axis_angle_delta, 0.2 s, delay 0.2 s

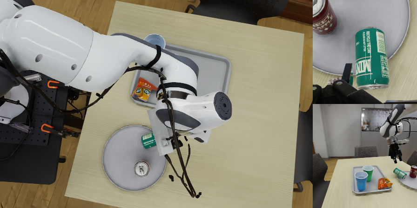R 586 -87 151, -42 -13 -90, -36 93 3, 85. Camera 575 -156 985, -1 20 -98, 100 7 1

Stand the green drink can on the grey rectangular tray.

position: 0.9 -1.1 -0.5; rotation: -0.52 0.82 0.23 6.4; gripper: 8.7
